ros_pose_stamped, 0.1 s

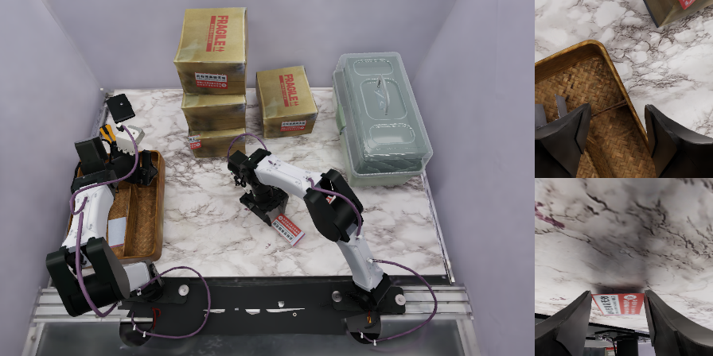R 231 -30 19, -9 -10 -99, 75 -66 0, 52. L 327 354 131, 75 -27 -61, -31 -95 5, 54. Camera -133 -19 982, 46 1 -89, 4 -100 1
right_pose: {position: {x: 0.2306, y: -0.0305, z: 0.0190}, orientation: {x: 0.909, y: 0.411, z: -0.063, w: 0.028}}
right_gripper: {position: 0.0518}
left_pose: {position: {x: 0.3269, y: 0.3543, z: 0.1307}, orientation: {x: 0.887, y: -0.127, z: 0.434, w: 0.091}}
left_gripper: {position: 0.0536}

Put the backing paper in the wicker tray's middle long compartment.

right_pose: {position: {x: 0.2311, y: -0.0293, z: 0.0530}, orientation: {x: 0.918, y: 0.393, z: -0.054, w: 0.020}}
right_gripper: {position: 0.0456}
left_pose: {position: {x: 0.3110, y: 0.3068, z: 0.1450}, orientation: {x: 0.857, y: -0.160, z: 0.466, w: 0.149}}
left_gripper: {position: 0.0537}
